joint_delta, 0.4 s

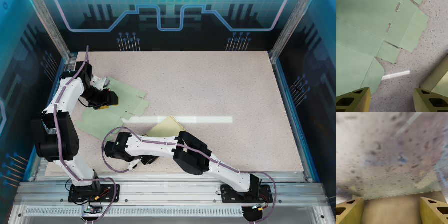R joints 76 145 121 -83 31 -47, 187 83 17, 43 -36 -83, 76 64 11, 56. L joints 4 99 78 -61 25 0, 347 256 124, 16 -41 -90, 0 -91 42, 44. Camera -167 7 946, 50 0 -86, 0 -100 0

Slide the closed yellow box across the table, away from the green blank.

R399382341636502398501 L500500500500500499501
